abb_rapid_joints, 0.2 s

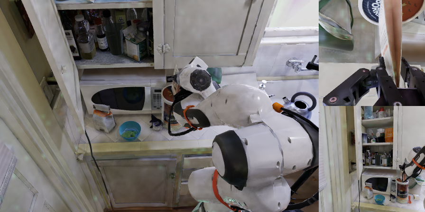R joints -41 -29 5 -160 -24 185 26, 453 -268 362, 64 -46 -61, 59 81 1, 28. Camera -80 400 1077, 48 -49 -73, -71 -70 0
MoveAbsJ [-40.5,-29.3,5.4,-160.3,-23.5,185.2,26.4], vmax, fine, tool0;
g_MoveTo 28.0;

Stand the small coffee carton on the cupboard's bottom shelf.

MoveAbsJ [-43.1,-27.9,7.6,-160.5,-23.6,187.7,26.7], vmax, fine, tool0;
